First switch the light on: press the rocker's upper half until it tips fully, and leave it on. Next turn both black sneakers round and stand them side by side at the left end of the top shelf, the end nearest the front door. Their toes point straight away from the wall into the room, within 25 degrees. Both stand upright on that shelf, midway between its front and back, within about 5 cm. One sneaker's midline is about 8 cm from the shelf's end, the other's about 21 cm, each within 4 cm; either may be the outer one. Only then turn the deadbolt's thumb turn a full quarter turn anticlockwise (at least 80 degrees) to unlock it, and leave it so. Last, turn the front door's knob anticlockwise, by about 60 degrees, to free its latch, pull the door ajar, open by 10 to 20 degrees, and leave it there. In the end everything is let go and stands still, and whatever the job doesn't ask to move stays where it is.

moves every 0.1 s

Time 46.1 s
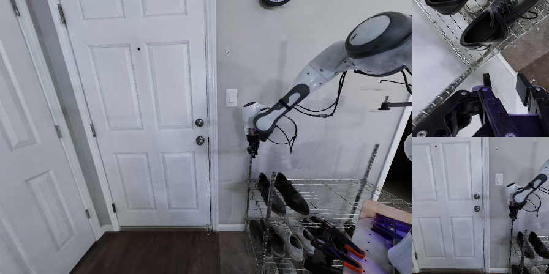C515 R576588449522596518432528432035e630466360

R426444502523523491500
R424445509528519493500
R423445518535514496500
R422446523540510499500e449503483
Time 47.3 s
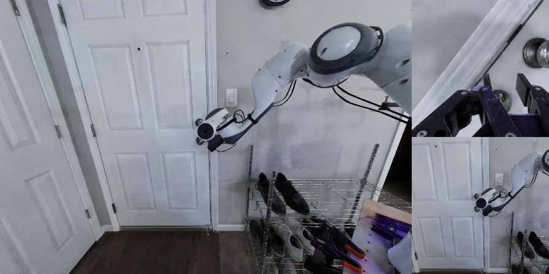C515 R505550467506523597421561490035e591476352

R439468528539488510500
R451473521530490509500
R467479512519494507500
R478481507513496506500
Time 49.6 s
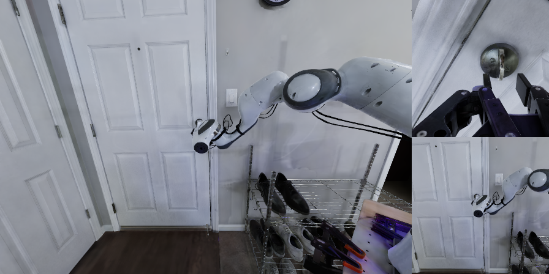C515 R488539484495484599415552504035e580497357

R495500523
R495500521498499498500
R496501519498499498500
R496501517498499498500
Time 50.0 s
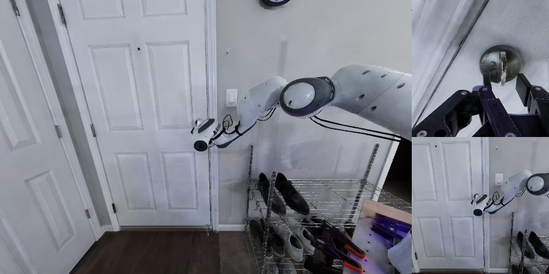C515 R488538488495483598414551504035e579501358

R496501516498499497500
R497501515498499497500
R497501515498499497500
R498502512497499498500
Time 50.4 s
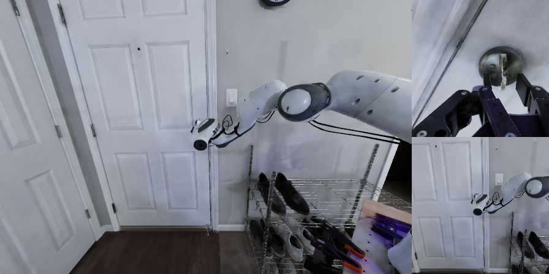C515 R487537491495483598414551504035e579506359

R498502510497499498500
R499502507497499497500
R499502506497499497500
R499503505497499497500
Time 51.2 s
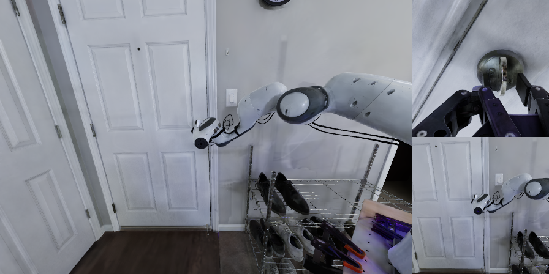C515 R487538494493485599416554502035e580507360

hold
R499501498
R499500498
hold
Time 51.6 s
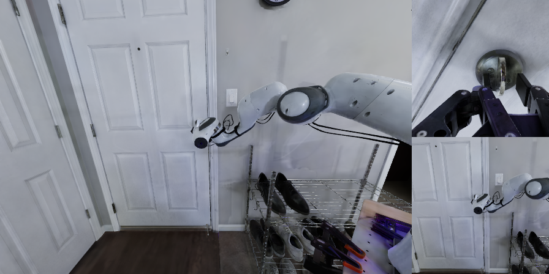C515 R487538493493486599416553502035e580507361

hold
hold
hold
R501500500500501500465
R501500500500501500465
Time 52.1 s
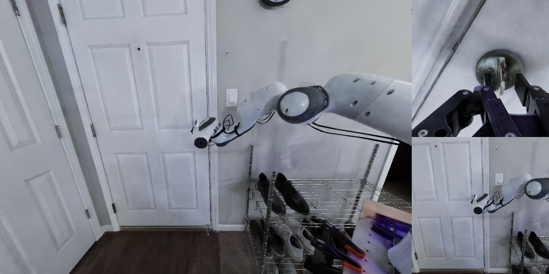C515 R487538493493486599416554502027e580507361

R501500500500501500468
R501500500500501500478
R501500500500501500487
R500501499500500500493
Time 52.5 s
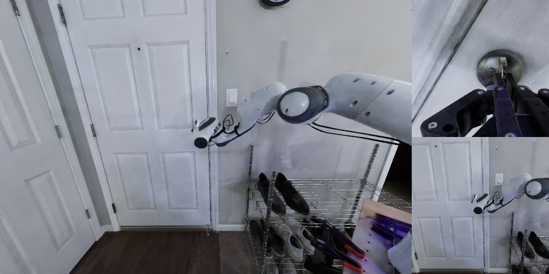C515 R487538494493486599416554502007e580507361

R500501499500500500493
R500501499500500500493
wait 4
R500501499500500495493
R500501499500500491493
R500501499499500477493
R500501499499500465493
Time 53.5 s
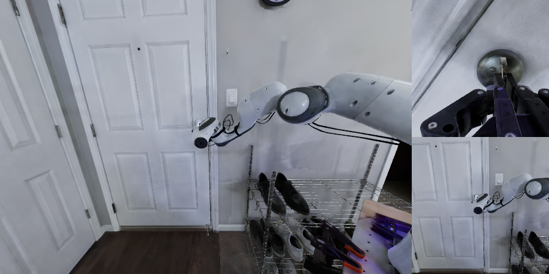C515 R487538494493486599423564503007e580507361

R499502499498499453493
R499502498497499446493
R499502497496499442493
R500502495496499441493
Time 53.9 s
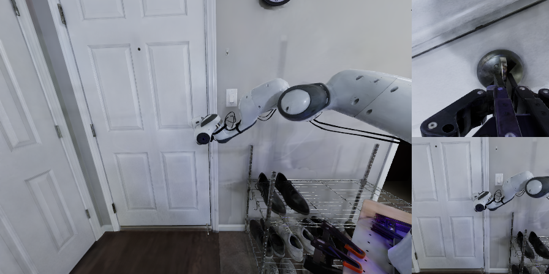C515 R487538495489493599466594502007e581505361

R500502494496498440493
R500502494496498440493
R500501494497498443493
R500501494497498446493
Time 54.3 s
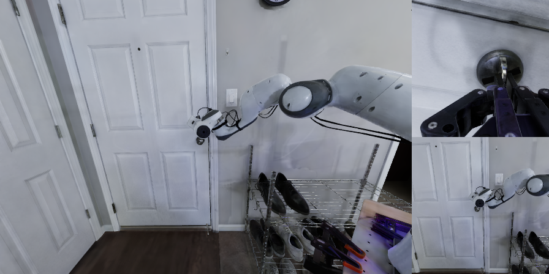C515 R487538494488504599526597499007e581502360

R500501495497498458493
R500501496498498470493
R500501498498498483493
R500500499498498491493
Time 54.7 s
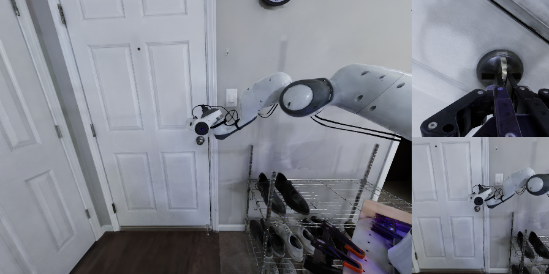C515 R487538494490508599553585498007e581501360

R500500499498498496493
R500500499499498498493
hold
hold
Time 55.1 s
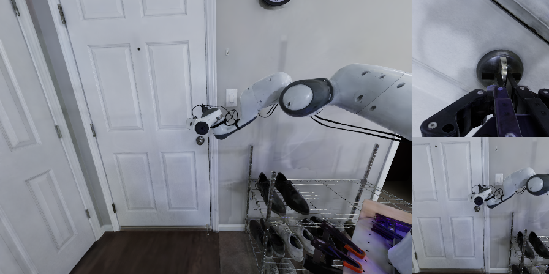C515 R487538494489509599555584498007e581501360

hold
hold
hold
R500500498
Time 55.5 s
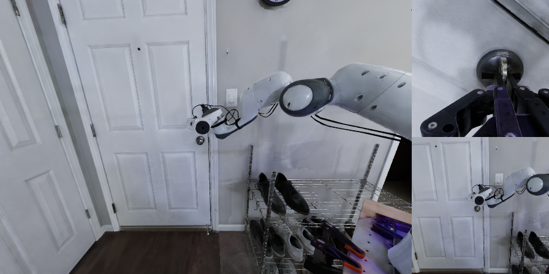C515 R487538494488510599555583498007e581501360

R500500498
R500500498
hold
hold
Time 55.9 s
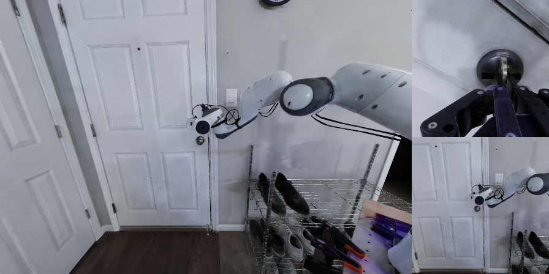C515 R487538494488510599556583498007e581500360

R500500499500500499524
R500500500500500499524
R500500500500501500523
R501497501500501502514
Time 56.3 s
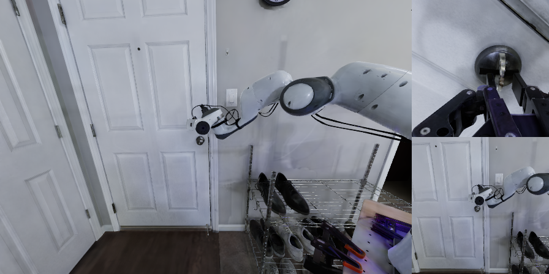C515 R486540493488511599558581499028e581500360

R502496502500501503505
R502496503
R502497503
R502499503
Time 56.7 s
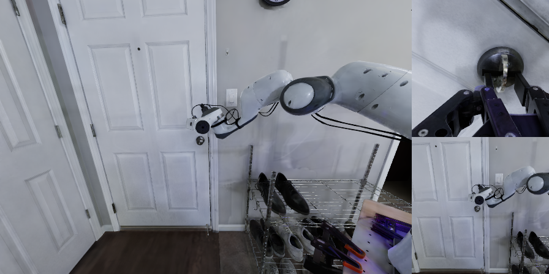C515 R486539493488511599558582498031e581500359

R502500503
R502500502
R501500502
hold
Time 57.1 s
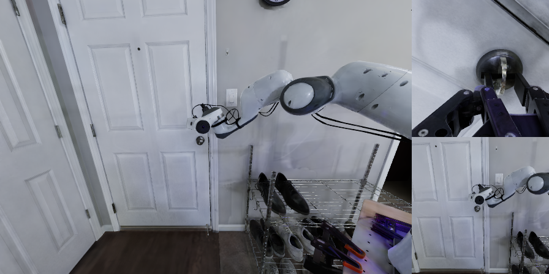C515 R487539493488511599556583498031e582499360

R499500495
R499500489
R498501472
R498501456501500500500
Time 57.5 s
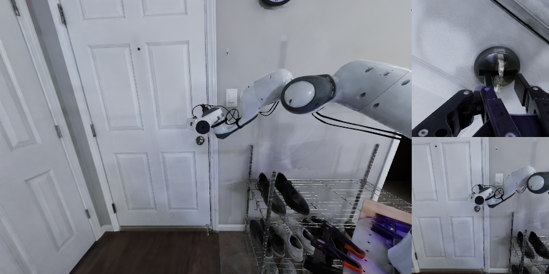C515 R487540491488512599555584497031e581498359

R498516449502499511540
R500531447503498522540
R504550461503496533540
R507562474502495540540
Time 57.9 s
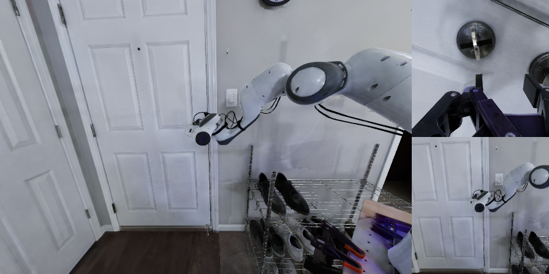C515 R485550478485508599532595498056e580493354

R506567486502494544536
R503569494503494547527
R499555510503495537518
R496541525503496527509
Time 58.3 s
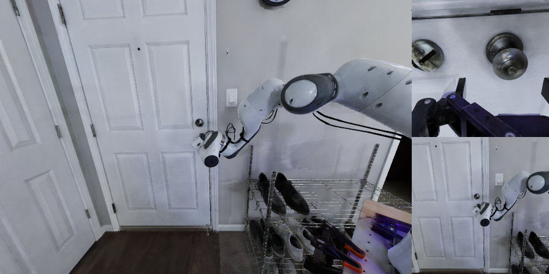C515 R488568476480501598493600498088e579498356

R494519538503497516500
R492504545504498509500
R490500542503497504500
R489501536502497502500
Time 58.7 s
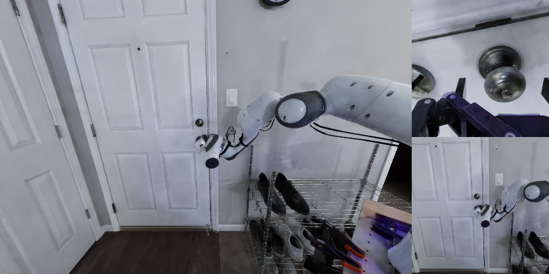C515 R489572487480496598479598499088e579511361

R489503527502497500500
R489504520502497498500
R489505512502497497500
R490504507502497497500
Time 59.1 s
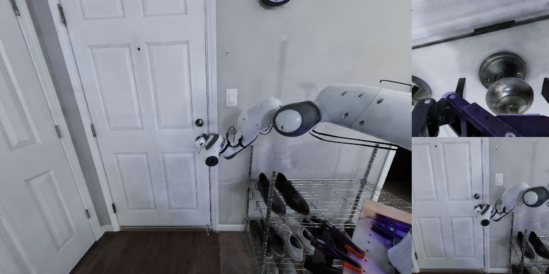C515 R489572492480496598477597499088e580517362

R491504504502497497500
R491503503502497496500
R492503502501497496500
R492503502501498496500
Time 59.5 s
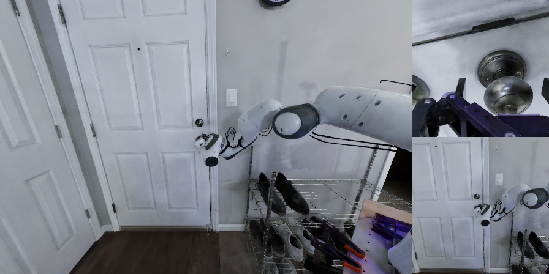C515 R488573493479495598478597500088e580520362

R494503502501499497500
R496502502
R498501501
hold
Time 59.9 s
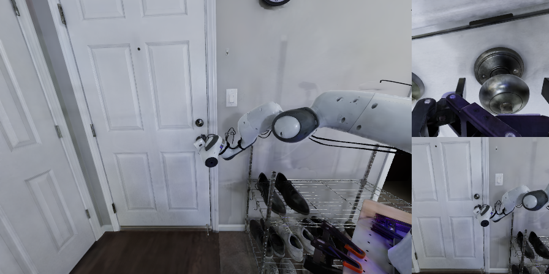C515 R487574493478495597480598501088e580522363

hold
hold
hold
hold
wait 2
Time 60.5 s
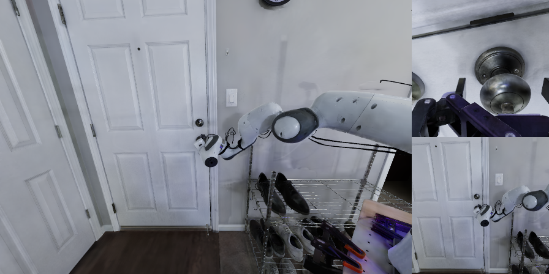C515 R486573493478495597480598501088e580523363

R501500499500500500460
R501500499500500500460
R501500499500500500460
R501500499500500500460
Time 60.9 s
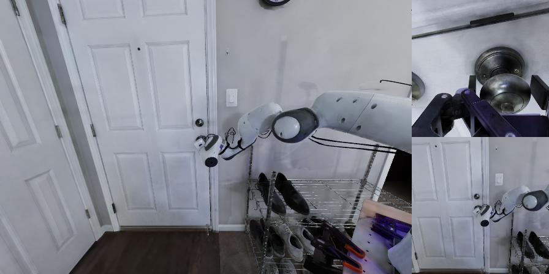C515 R486573493478495597480598501061e580523363

R501500499500500500460
R501500499500500500460
R501501499499500500460
R501501499499500500460
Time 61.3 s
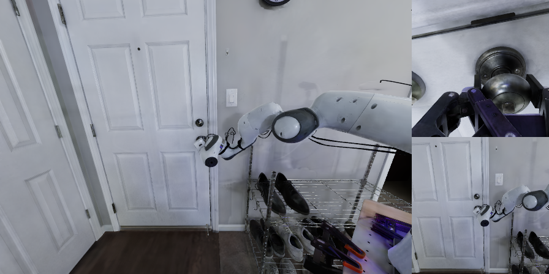C515 R486573493478494597480598501055e580523363

R501501499499500500460
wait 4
R501501499499500496490
R501501499499500492490
R501501499499500481490
R501501499498500471490
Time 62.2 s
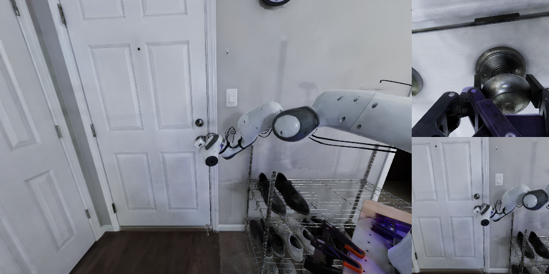C515 R486573493477497597490599501055e580521363

R501502499498500461490
R501502499498501454490
R501502499498501451490
R501501499498501449490
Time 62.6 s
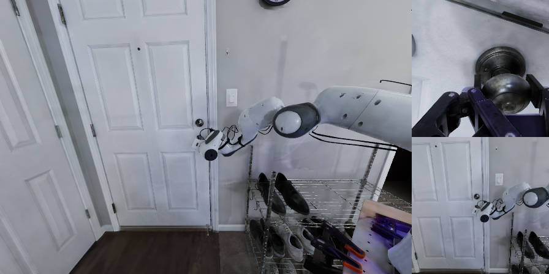C515 R486574493478509597535594499055e580518363

R502501500498501453490
R502501501498501456490
R502500503499501467490
R502500505499501476490
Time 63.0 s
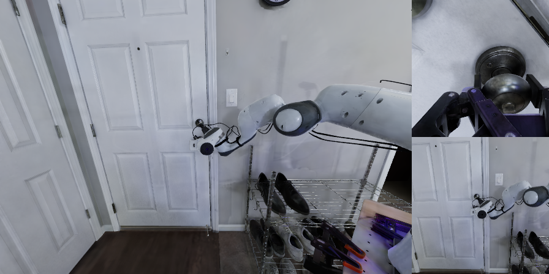C515 R486574492484519597570571498055e580517363

R501500506500501486490
R501499506501501492490
R501499502501502496490
R501499498501503498490
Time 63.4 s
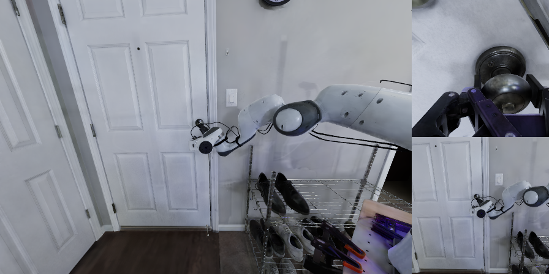C515 R487574491485521597576565498055e580517362

R500499486501504498490
R499499473501506498490
R497499458501508499490
R496500447501509500490
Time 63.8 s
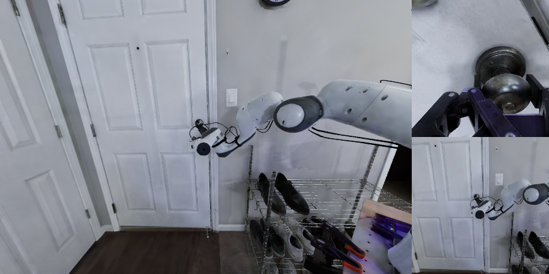C515 R486574486489520597577563496055e578512360

R494500440500510501490
R492500436499509502490
R491500435499509502490
R489500436499509503490
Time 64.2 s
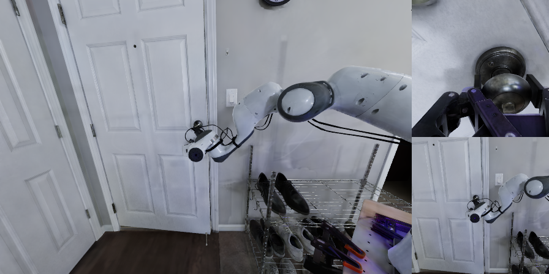C515 R485574471497519598578562490055e574503354

R488500438499509503490
R487500440500509503490
R486500442500509503490
R486500444500508503490
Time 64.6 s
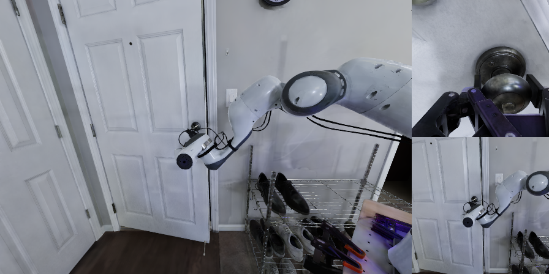C515 R481574453505520598577562484055e571499347

R486500449500508503490
R486500453500507503490
R489500465501506502490
R492499475501505502490e488507484
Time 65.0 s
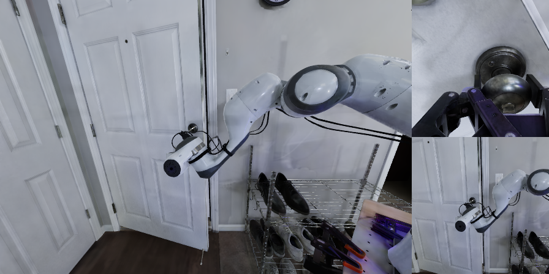C515 R477574439510521597575563479055e568498341

R496499488501504502490
R499499497501503501490
R501499504502503501490
R502499506502503501490
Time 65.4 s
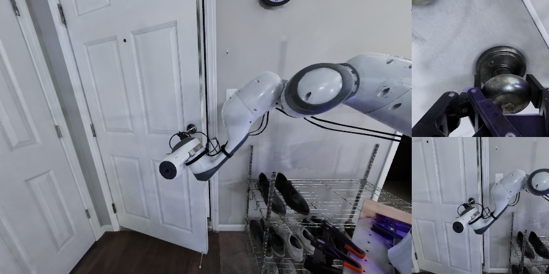C515 R476574436510522597575563478055e566498339

R502499506502503501490
R502499506502503501490
R501499505502503501490
R501499504502503501490
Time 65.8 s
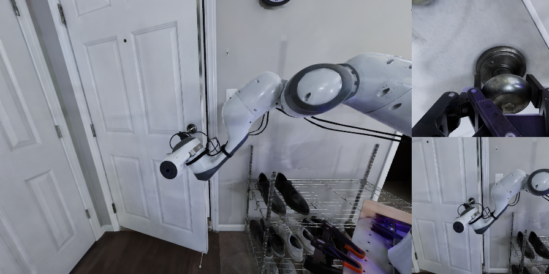C515 R476574437510521597575563478055e566498340

R501499504502503501490
R501499503502503501490
R501499503502503501490
R501499503502503501490
R501499503502503501490
R501499503502503501490
R501499503502503501490
R501499503502503501490
R501499503502503501490
R501499503502503501490
R501499503502503501533
R501499503502503501533
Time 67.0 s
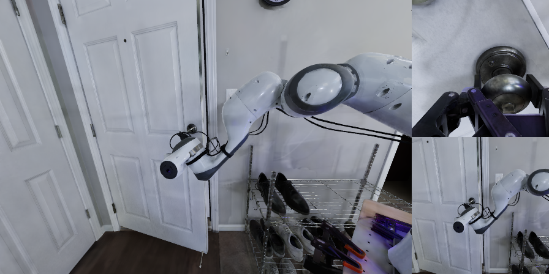C515 R477574437510521597575563479058e566498339

R501499503502503501533
R500500502501503502526
R498500500501502502517
R496500500501502502508
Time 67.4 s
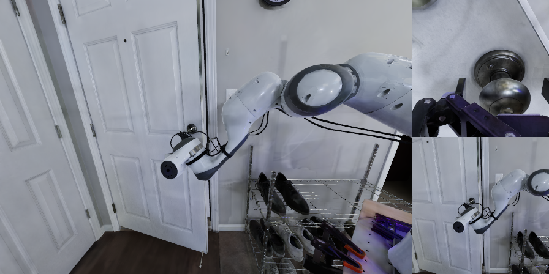C515 R477574437512520597575563478088e566499339

R496500500
R497501501
R499502502
R500501502
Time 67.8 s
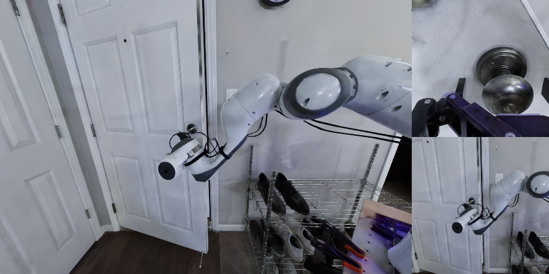C515 R477574437513520597574564478088e565500339

hold
hold
hold
R500499496
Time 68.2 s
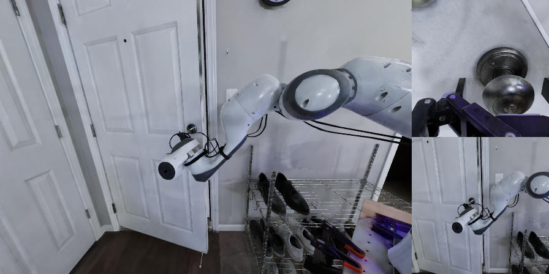C515 R476574437513520597573564478088e565501338

R500498492
R498496480
R497493469
R496490455
R497487445
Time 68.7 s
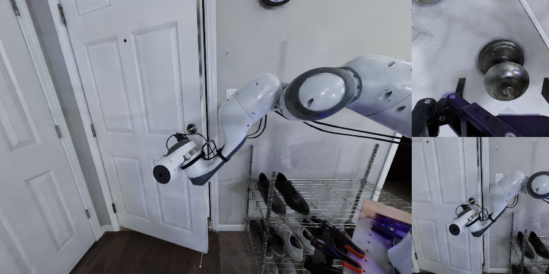C515 R474573430513519597573564478088e564500335

R499486445
R502486449
R505488462
R507490473
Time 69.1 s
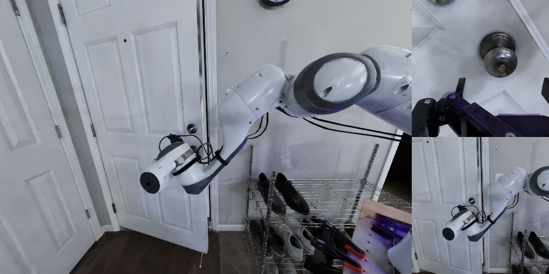C515 R471571416513519597573565478088e563497330

R509493485
R510494492
R509495494
R509496495
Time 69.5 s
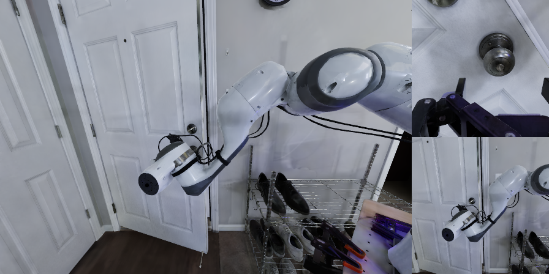C515 R472570414513519597573564478088e563495329

R508496495
R508496495
R508497496
R507500496
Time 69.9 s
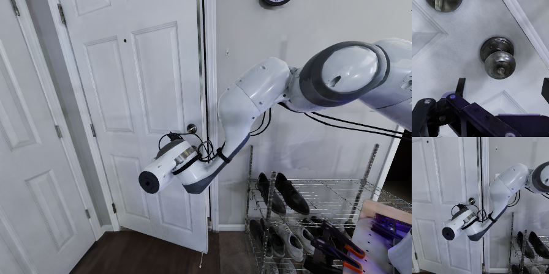C515 R472568414513519597573565478088e564493329

R505503497
R503505499
R500504500
R499503501
